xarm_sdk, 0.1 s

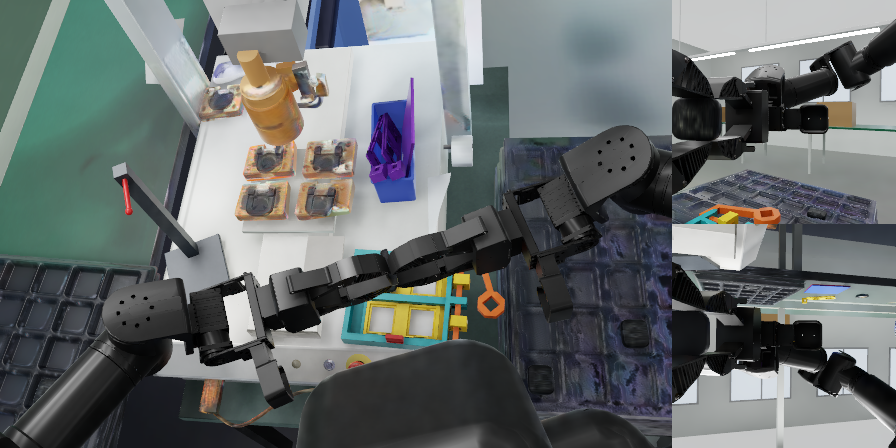R 365 -46 175, 0 100 -1, 0 1 100, 37. L 368 -24 175, 1 -100 0, 0 0 -100, 37. Camera -1 -9 967, 50 3 -86, -25 -95 -18
right.set_servo_cartesian([365.1, -45.6, 175.0, 90.4, 0.1, 179.9])
right.set_gripper_position(331)
left.set_servo_cartesian([368.4, -23.5, 175.0, -90.1, 0.2, -179.6])
left.set_gripper_position(331)

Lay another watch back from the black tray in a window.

right.set_servo_cartesian([364.9, -45.6, 175.1, 90.4, 0.1, 179.9])
right.set_gripper_position(0)
left.set_servo_cartesian([368.3, -23.5, 175.1, -90.0, 0.1, -179.6])
left.set_gripper_position(437)
